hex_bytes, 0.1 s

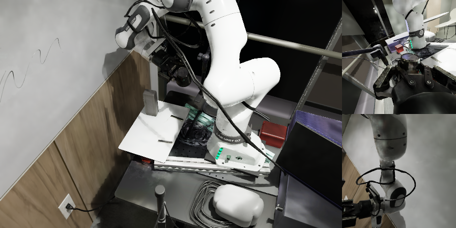R 61 793 948, 75 22 -62, -66 30 -69, 63. Camera 947, 0 74 67, 100 0 0

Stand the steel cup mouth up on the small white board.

8B17E07C680777E8CEBC8
